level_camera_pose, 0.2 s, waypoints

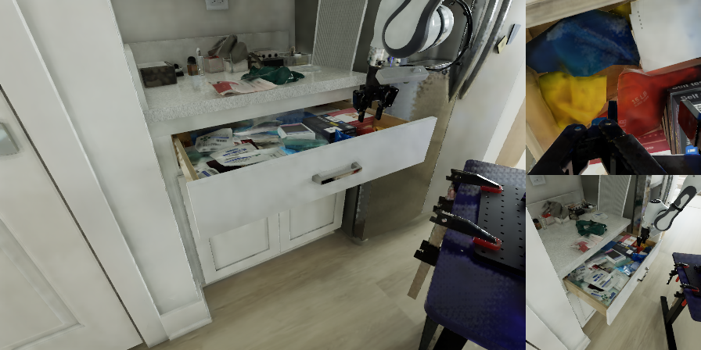R 336 287 820, -2 99 13, -98 0 -19, 57. Camera 194, -3 51 86, 100 6 0
R584572455498599513402500481057

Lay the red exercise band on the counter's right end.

R584574455498599513402500481056
